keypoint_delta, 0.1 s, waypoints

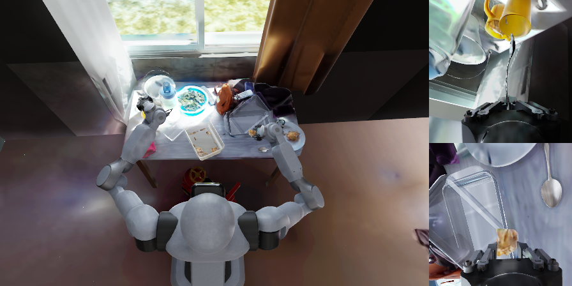R 268 1199 731, -14 86 49, -9 48 -87, 35. L -404 1036 856, -51 46 73, -74 20 -64, 4. Camera 1317, 2 88 48, 100 -2 0

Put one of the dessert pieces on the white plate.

R535506513501503497501498505 L498500500503499502496500497
